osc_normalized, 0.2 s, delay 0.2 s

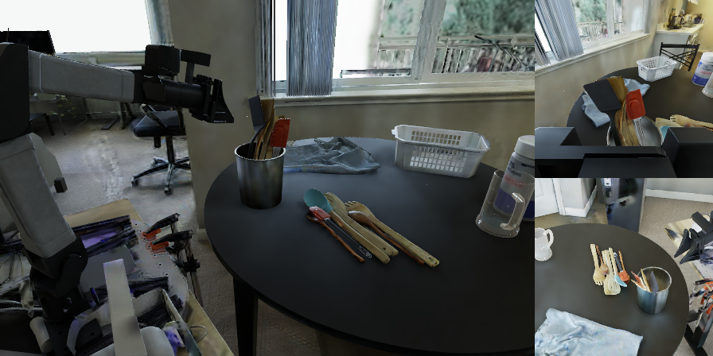R 456 110 265, 96 -2 -27, -3 -100 -1, 36. Camera 4 -559 498, 59 67 -45, 74 -67 -1

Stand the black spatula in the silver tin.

[0.000, 0.000, 0.000, 0.000, 0.000, 0.000, 0.02]
